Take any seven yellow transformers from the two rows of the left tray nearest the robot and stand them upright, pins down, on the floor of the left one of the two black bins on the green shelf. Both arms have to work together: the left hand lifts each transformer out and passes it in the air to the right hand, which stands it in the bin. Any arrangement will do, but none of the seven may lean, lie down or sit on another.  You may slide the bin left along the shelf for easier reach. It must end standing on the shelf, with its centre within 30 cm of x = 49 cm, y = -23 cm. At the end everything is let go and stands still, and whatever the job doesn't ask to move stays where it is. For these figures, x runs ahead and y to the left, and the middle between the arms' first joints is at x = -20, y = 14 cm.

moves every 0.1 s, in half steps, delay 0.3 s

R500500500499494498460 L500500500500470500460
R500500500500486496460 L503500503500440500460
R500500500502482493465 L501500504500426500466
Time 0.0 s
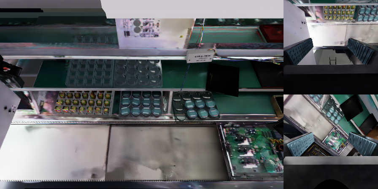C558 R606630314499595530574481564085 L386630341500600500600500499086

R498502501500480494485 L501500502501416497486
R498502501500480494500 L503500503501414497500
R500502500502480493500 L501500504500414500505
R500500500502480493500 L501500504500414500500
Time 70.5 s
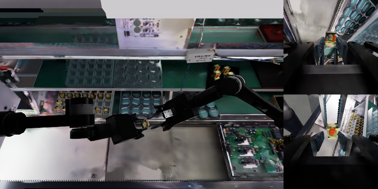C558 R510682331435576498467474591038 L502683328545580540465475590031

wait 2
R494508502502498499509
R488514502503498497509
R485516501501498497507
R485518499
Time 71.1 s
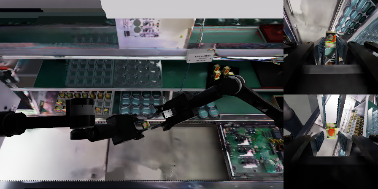C558 R510683332435576498467474591039 L502683328545580540465474590031

R485518499
R485518499
R491512499
R493508498
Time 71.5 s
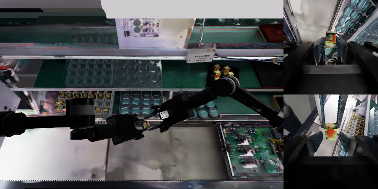C558 R507686332436577498465473590045 L502683328545580540466474590031

R491510499
R491510499
R493508498
R497504499500500500483
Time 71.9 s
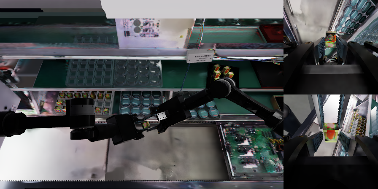C558 R505688332436577498465473590045 L502683328545580540465474590031

R500500500500500500483
R500500500500500500489
hold
hold
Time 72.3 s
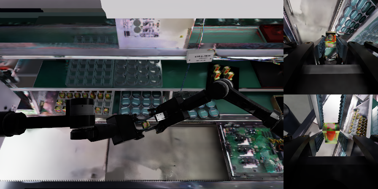C558 R504690332436577498465473590035 L502683328545580540465474590031

hold
L498498501500500500513
L497498499500500500513
R503496501 L497494497500500500510
R506492500 L493488494
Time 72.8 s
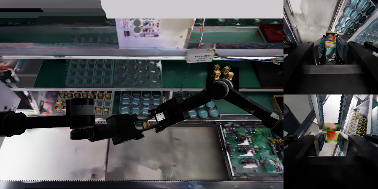C558 R504690332436577498465473590031 L502683328545580540466474590032

R511486500 L491482493
R515482501 L488480492
R518480502 L487480490
R518480502 L488480492
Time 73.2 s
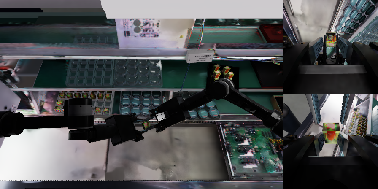C558 R505689332436577498465474590031 L502681327545580540466474590041

R509488501 L492488497
L496496500
hold
hold
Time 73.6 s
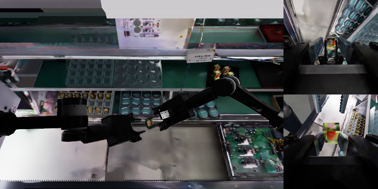C558 R508686332436577498465474590031 L499677325545580540466474590041

hold
R507500512500506500500
R528504549496524501500
R561506597491546505500
R599510633490564508500
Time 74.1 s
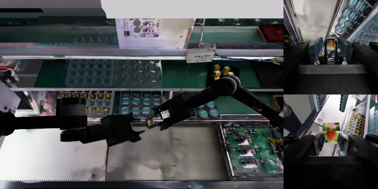C558 R509685332436577498466474590031 L499677325545580540466474590041

R638512652487578510500
R677512659485588512500
R714512653488592513500
R737510636492592514500
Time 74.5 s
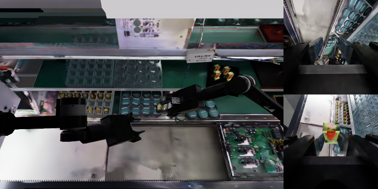C558 R525686355435574519505480598031 L499677325545580540466474590041

R748508608496586517500
R741502579498578516500
R712498549499566513500
R663496527503548507500
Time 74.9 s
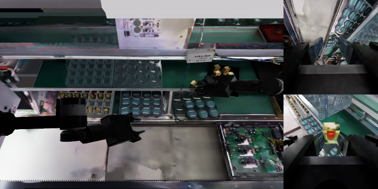C558 R571688386452570553569492572031 L499677325545580540466474590041

R599498511502528506500
R537500503501508502500
R506500500
hold
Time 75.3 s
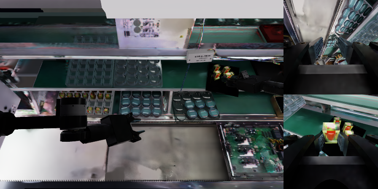C558 R612687396474567570593500536031 L499677325545580540466474590041

hold
hold
hold
L490502530497490497500
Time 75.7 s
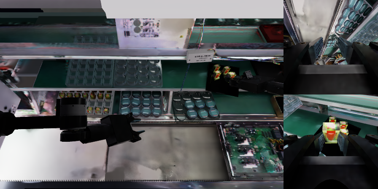C558 R615687396475567570594500534031 L499677325545580540466474590041

L452514604487466488500
L385544690476436482500
L295596740468410483500
L357572641479444491500
L308606619481440495500
L176680638471408496500
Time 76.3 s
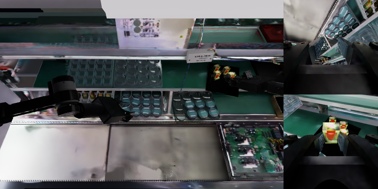C558 R615687396475567570594500534031 L481684354538581544434490575041

L271624578479442502500
L283616526482450505500
L223644511481436507500
L275610490485454510500
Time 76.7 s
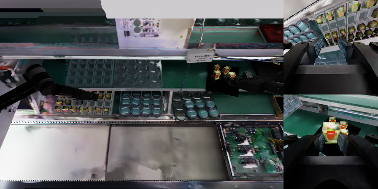C558 R615687396475567570594500534031 L431711382517588544405502531041

L421540490495484504500
L489506498
hold
hold
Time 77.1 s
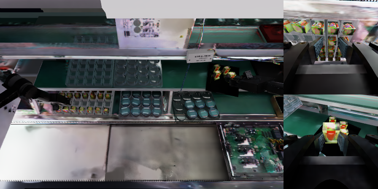C558 R615687396475567570594500534031 L387733383498593537400499497041

hold
R498510507 L499504503
R496518512497500499500 L500508506502500499500
R492520512 L501510508
R494520511 L500510506503500501500
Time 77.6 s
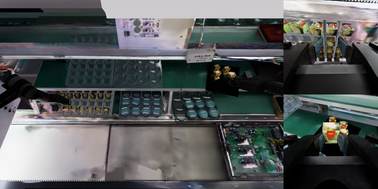C558 R615688397475567570594500534031 L386734383498593537400499497041

R495522510 L500510506
R495522510497500499500 L501510508
R495522508 L501510508502500499500
R495522508 L502510506
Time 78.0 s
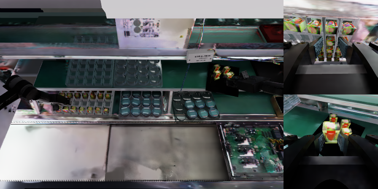C558 R613692399475567569594500534031 L386735385498592539400499497041

R497522508 L500510506
R497524508 L500510506
R498520505 L501512508
R497518503 L501514508
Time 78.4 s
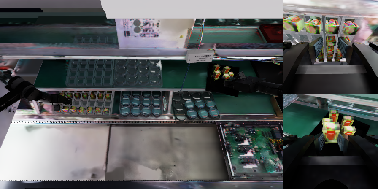C558 R613697401475568569594500534031 L386738386498592540400500497041

R499514503 L500512506
R498510501 L500508506
R498506501 L501506504
R500504500 L501504502
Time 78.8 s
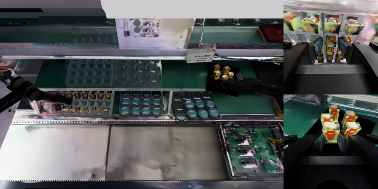C558 R612701402475568569594500534031 L386740388498592540400500496041

R500502500500500500509 L500502500502500499488
R500500500500500500509 L500500500502500499488
R500500500500500500508 L502500499500502500491
hold
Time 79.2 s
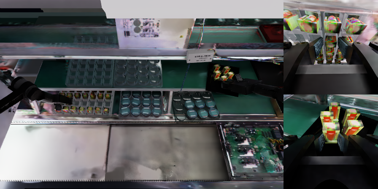C558 R612702402475568569594500534031 L387741389498592540400500497040

hold
hold
hold
R503494497 L500496500
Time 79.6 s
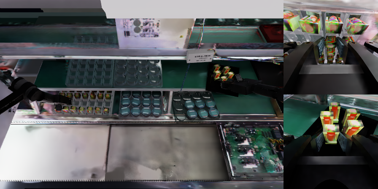C558 R612702402475568569594500534038 L387741389499591541400500498031

R503490492 L500490500
R505488490 L500482500
R504488488 L500478500
R506488489 L500476500
R506488489 L501476502
R505488490 L499476503
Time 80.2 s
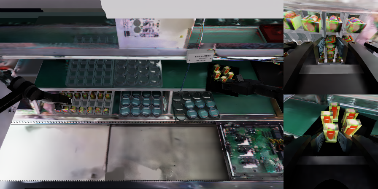C558 R613701400475569568594500534038 L387739389499591540400500498031

R505488490 L500476500
R505486490 L499476498
R505486490 L499476498
R506486487 L500476494
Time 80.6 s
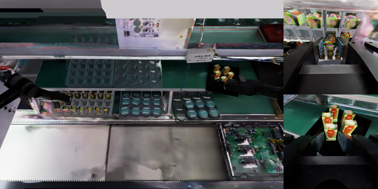C558 R614698398475569568594500534038 L387734389499591540400500498031

R507484484 L499476492
R508482486 L498480488496500500500
R508482486 L499482485492500501500
R505484485 L502484482492500501500
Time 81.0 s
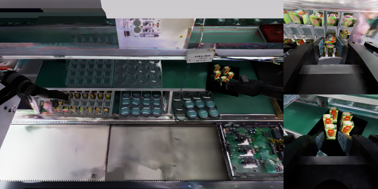C558 R614696396475569568594500534038 L387730388499591540400500498031

R506484487 L500484483491500499500
R505490492 L501492491
R503496497
R500500500
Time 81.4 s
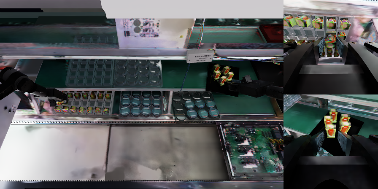C558 R616692392475569568594500534038 L387725384499594535400500497031

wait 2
R482500498500494500500
R429500493499478496500
R362500482499458492500
R307496465501440491500
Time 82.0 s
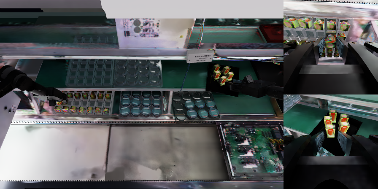C558 R616691392475569568594500535038 L387724384499594534400500497031

R271490441502426489500
R256484412506416487500
R262478384510410487500
R281476360512408487500
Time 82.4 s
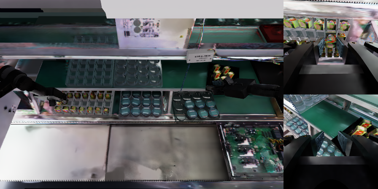C558 R583691386457571555575494566038 L387724384499594534400500497031

R311476350513412489500
R348478351512420491500
R388484365510432494500
R425488394509448496500
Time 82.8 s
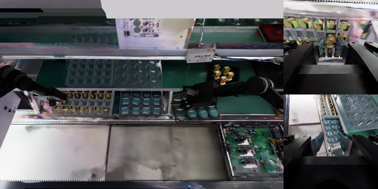C558 R534686359436574523515482597038 L387724384499594534400500497031

R461492438506470498500
R487496477502488499500
R497500497
hold
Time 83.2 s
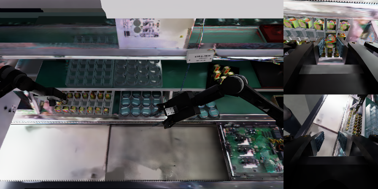C558 R512683333434576499469475592038 L387724384499594534400500497031

hold
hold
L533488502502508499500
L626454505508530499500
